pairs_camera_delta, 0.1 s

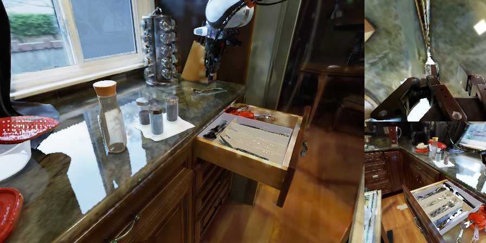R 124 -209 883, -6 82 56, 21 56 -80, 36. Camera 321, 0 -88 -47

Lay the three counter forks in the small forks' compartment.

position x=+4 y=-11 z=+46 rotation rx=-0.8 ry=-4.8 rz=-3.0 grip=+1
